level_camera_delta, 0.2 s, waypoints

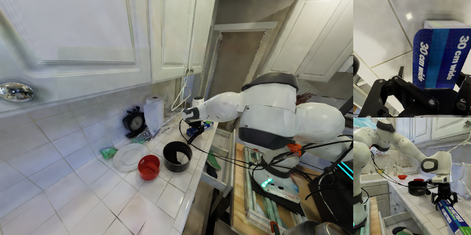R 222 560 709, 16 98 13, -60 -1 80, 88. Camera 584, 4 51 86, 100 -7 0

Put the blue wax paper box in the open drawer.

R501503507502500496499
